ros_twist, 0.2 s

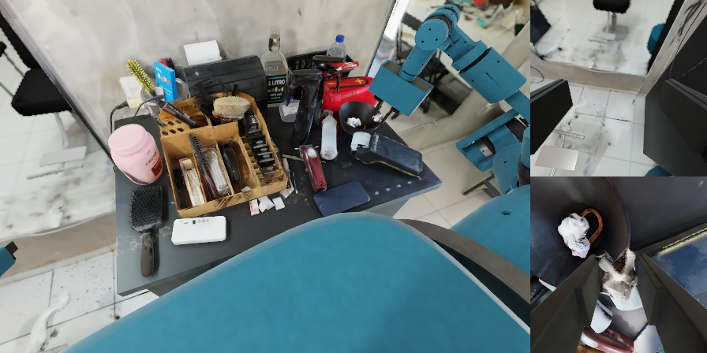R 409 -670 118, 11 1 -99, -96 -24 -11, 28. L 544 420 43, 77 -1 -64, -1 -100 1, 72. Base. Head -30 54. Camera 53 -31 649, 50 -31 -81, -50 -87 2

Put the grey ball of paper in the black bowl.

right_twist: {linear: {x: 0.053, y: -0.019, z: -0.020}, angular: {x: 0.00, y: 0.00, z: 0.00}}
right_gripper: {position: 0.024}
left_twist: {linear: {x: 0.000, y: 0.000, z: 0.000}, angular: {x: 0.00, y: 0.00, z: 0.00}}
left_gripper: {position: 0.072}
cmd_vel: {linear: {x: 0.000, y: 0.000}, angular: {z: 0.00}}
head: {pan: 0.00, tilt: 0.00}
